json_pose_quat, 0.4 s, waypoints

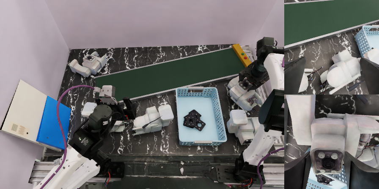R 392 -368 140, 20 -16 -97, -81 -59 -7, 53. L 223 195 231, 92 -27 -28, -18 -93 31, 92. Camera -182 65 968, 52 7 -85, 5 -100 -5
{"right": {"position": [0.392, -0.368, 0.140], "rotation": [0.025, 0.881, -0.455, 0.128], "gripper": 0.053}, "left": {"position": [0.223, 0.195, 0.231], "rotation": [0.181, 0.801, 0.018, 0.571], "gripper": 0.092}}

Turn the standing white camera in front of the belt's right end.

{"right": {"position": [0.388, -0.368, 0.119], "rotation": [0.025, 0.882, -0.453, 0.126], "gripper": 0.011}, "left": {"position": [0.223, 0.195, 0.232]}}
